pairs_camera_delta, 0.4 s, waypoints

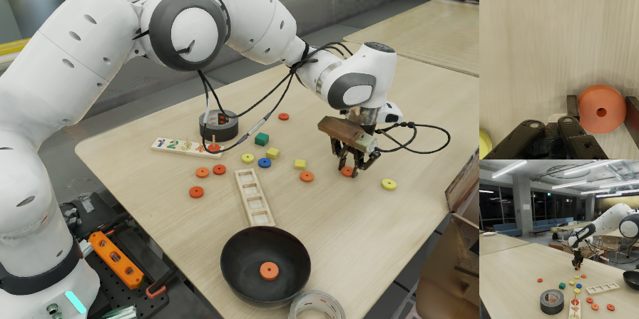R 302 29 935, 0 80 61, -67 -45 59, 36. Camera 602, 0 -79 -61

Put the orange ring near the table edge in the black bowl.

position x=-57 y=-18 z=-109 rotation rx=-0.2 ry=+0.0 rz=+0.0 grip=-36
